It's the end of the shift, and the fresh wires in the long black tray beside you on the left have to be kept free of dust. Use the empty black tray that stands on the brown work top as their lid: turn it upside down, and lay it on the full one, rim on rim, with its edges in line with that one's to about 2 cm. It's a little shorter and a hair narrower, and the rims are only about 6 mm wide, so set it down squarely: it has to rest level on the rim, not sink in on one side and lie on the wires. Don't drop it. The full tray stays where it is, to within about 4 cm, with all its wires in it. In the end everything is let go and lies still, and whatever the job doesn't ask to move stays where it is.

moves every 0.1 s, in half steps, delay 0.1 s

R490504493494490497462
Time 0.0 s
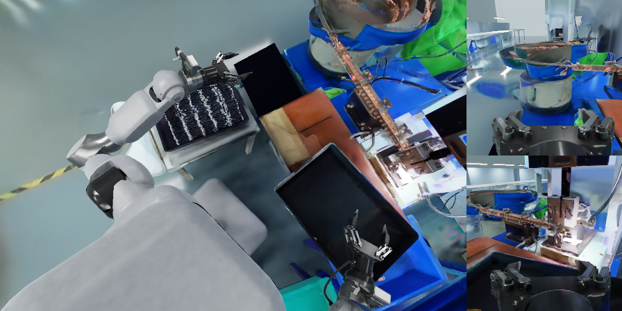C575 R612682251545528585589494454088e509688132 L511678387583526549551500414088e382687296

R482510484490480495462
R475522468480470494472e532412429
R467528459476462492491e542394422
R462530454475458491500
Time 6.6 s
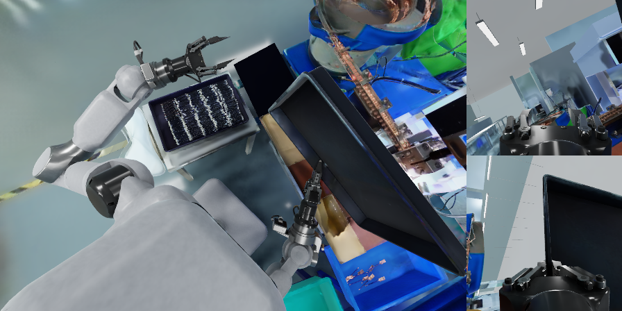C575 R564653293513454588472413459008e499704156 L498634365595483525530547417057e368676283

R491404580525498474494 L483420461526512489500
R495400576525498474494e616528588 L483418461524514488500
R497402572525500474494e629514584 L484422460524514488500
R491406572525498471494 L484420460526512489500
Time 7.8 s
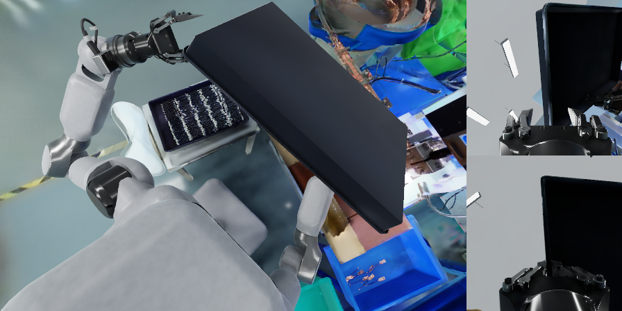C575 R556606333473419551441472424008e555701215 L485598345594466492523579443057e371677290

R509466530512500489493 L492458474510508493500
R509472521509500492493e537460534 L495464477509508495500
R508482509507500496493e531472515 L499472482506506495500
R507488502 L503478486503506494500
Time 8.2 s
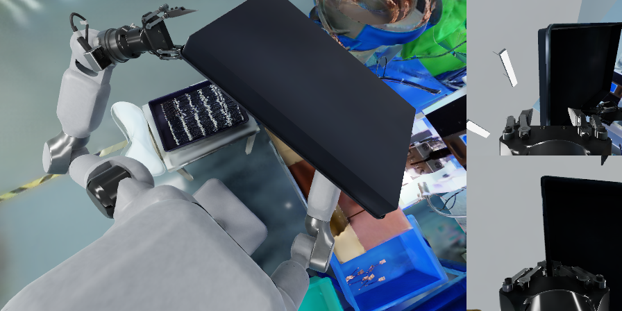C575 R556602339466417545440482422008e562694224 L483594342593465488524582447057e372676293

R506490497 L503482486502506496500
R507486496 L505484487502506496500
R507486496 L505482487502506496500
R504490496 L505482487502506496500
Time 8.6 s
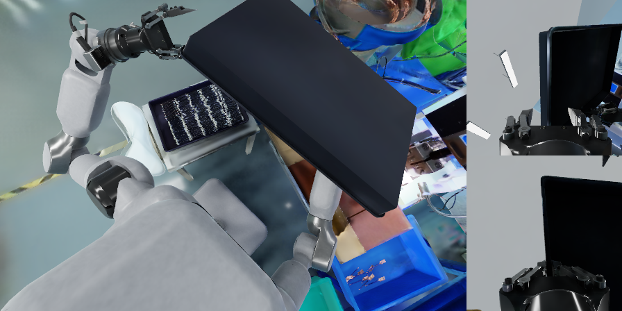C575 R557601339466417544440483422008e563692225 L483593342593465487524582448057e372676293

R503496497 L503490492
L502496496
L500498497
hold
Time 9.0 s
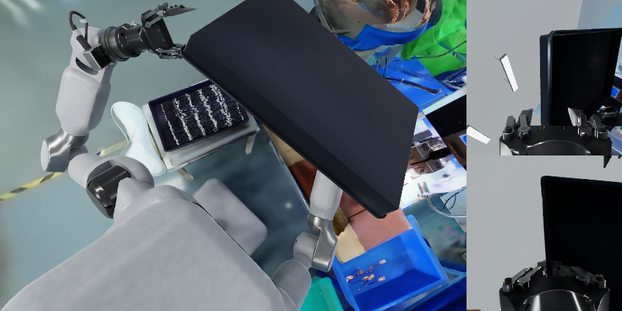C575 R557601339466417544440483422008e563692225 L483592341592463485524582448057e371675294

hold
hold
L513490499503500503500
L525482501504502504500
L542470498510504507500
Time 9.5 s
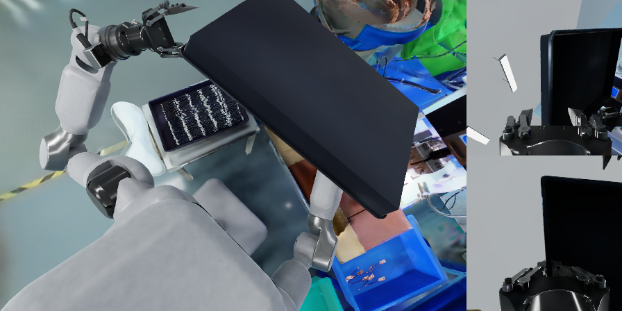C575 R557601339466417544440483422008e563692225 L485590340592464484523582448057e371672297

L555464500511506512500
L567466492507504507500
L570474489
L564486483
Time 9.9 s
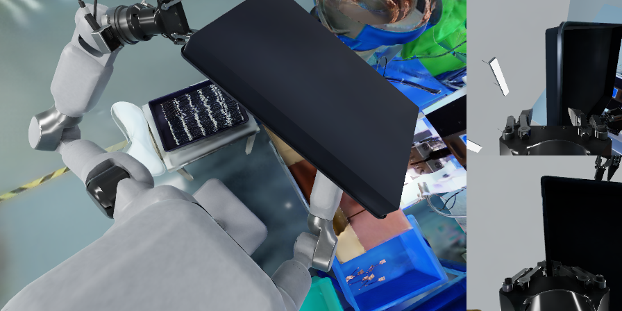C575 R557601339466417544440483422008e563692225 L496583340593469480518586452057e370661308

L556488483
L541490488
L530494491
L516498496501500501460
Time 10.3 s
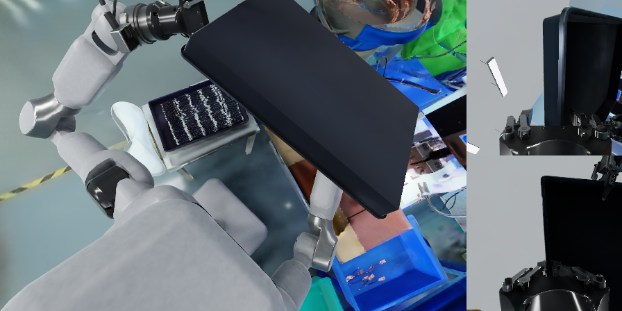C575 R557601339466417544440483422008e563692225 L506580338593470480518586452057e371653314

L506502497501500501460
L501500499500500500460
L500498500500500500473
L500498500500500500474
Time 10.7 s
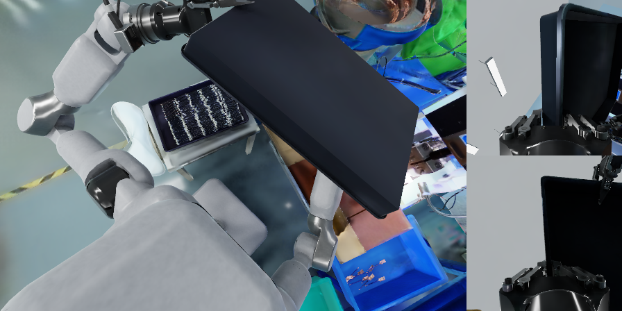C575 R557601339466417544440483422008e564692225 L508580338593470480517586452027e371651315

L500498500500500500474
L500500500500500500474
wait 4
R500500500500500500526
R500500500500500500526
R499500501500500500521
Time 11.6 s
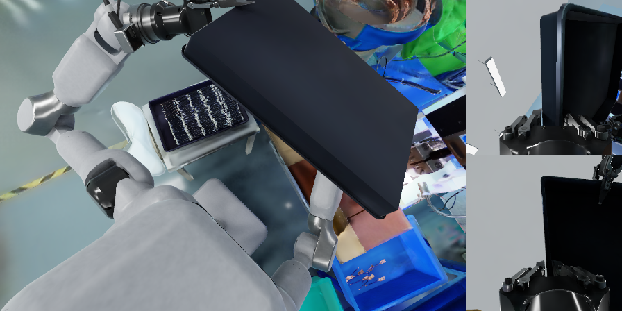C575 R557601339466417544440483422019e564692225 L508580337593471480517586452027e371651315

R500500500500500500506
hold
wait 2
R512532483
R524562467
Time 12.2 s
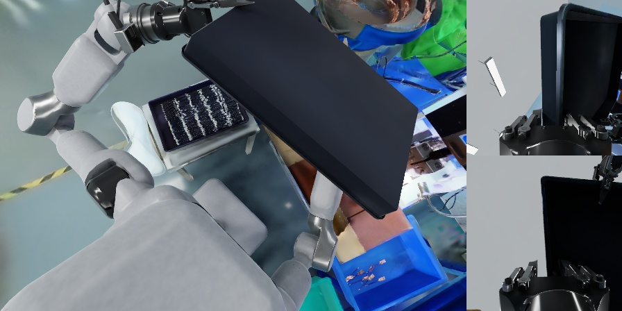C575 R557601338466417543440484421033e564692224 L508580338593471480517586452027e371651315

R535580459496502501500
R535574453493502501500e518510426
R530550439489504500500e528504405 L493500510504494496490
R523536431484504498500 L485502519506490495490
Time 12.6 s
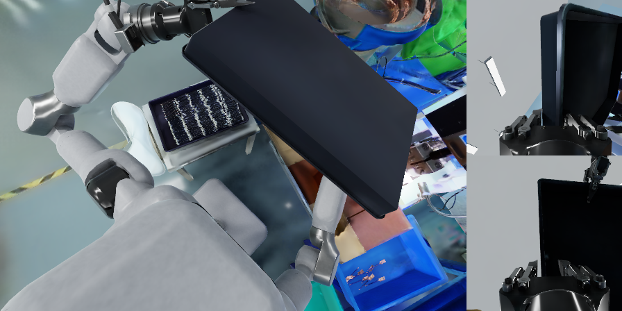C575 R564613328466417545439482423033e565695212 L508581338593471480517586453027e371652315

R518526426483504497500 L476506533507482490490
R519524427483504497500 L471508542513476488490
R515520437484504498500 L459516553515468486490
R510520449484504498500 L449522559517462486490
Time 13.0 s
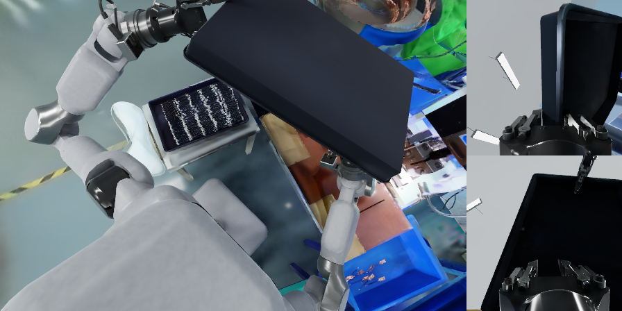C575 R569618314467424556436475427033e569694191 L503583345594466492529588463027e371660309

R507516463489502497500 L444534564516460488490
R506512472493500498500 L445544561516460491490
R502510487 L446558554513462496490
R500510497 L446570551508464500490
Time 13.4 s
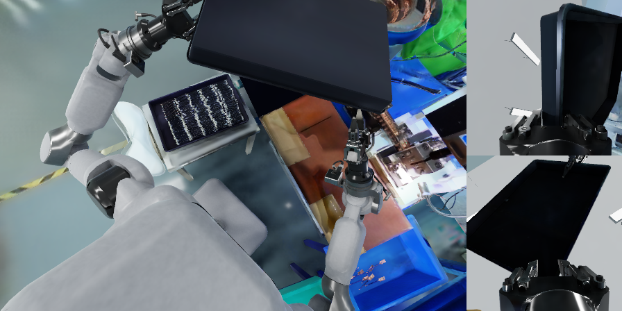C575 R571619307466428561435471430033e570692180 L493592359590459515543589486027e372674296

R499506501 L446584545505466506490
R500508503 L444590542504468507490
R500508503 L444598537503472511490
R500508503 L442600532501474513490
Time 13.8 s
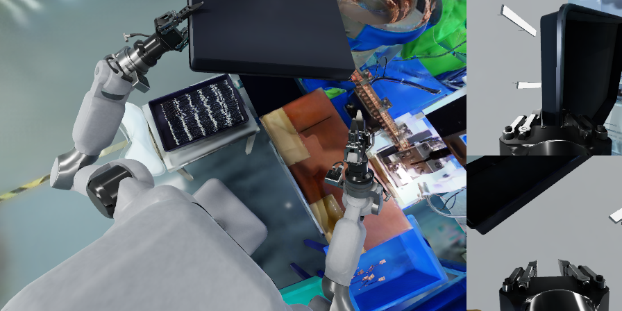C575 R571619307466428561435471430033e570692179 L482611368586463535540592500027e374685278

R501506501 L440606529501476516490
R501504501 L437608527501478516490
L436612522498480516490
L436612519497482517490
